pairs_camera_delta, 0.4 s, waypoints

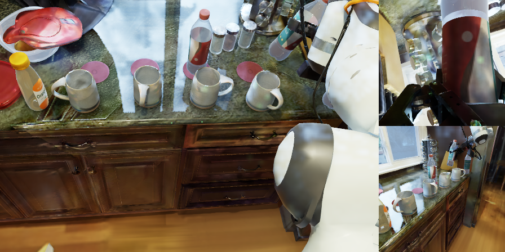R 302 -276 989, -28 -47 83, -91 -15 -39, 62. Camera 1091, 9 -54 -84

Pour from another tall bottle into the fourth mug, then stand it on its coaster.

position x=-46 y=+7 z=-30 rotation rx=+0.2 ry=-19.4 rz=+12.0 grip=-40
